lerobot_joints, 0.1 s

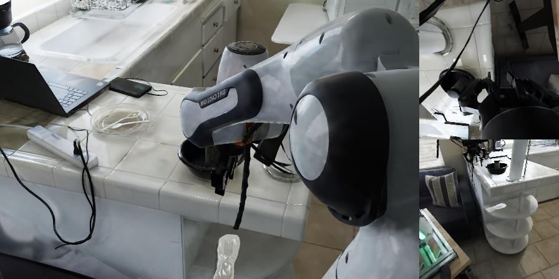R joints 24 -17 -21 -144 -5 138 -53, 476 38 410, 15 7 -99, -85 51 -10, 50. Camera -293 185 1037, 83 -12 -55, -15 -99 0
{"j1.pos": 24.3, "j2.pos": -16.7, "j3.pos": -20.7, "j4.pos": -143.9, "j5.pos": -4.5, "j6.pos": 137.7, "j7.pos": -52.9, "grip.pos": 58}

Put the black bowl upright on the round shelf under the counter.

{"j1.pos": 23.3, "j2.pos": -14.6, "j3.pos": -22.6, "j4.pos": -137.6, "j5.pos": 2.3, "j6.pos": 134.6, "j7.pos": -45.5, "grip.pos": 58}
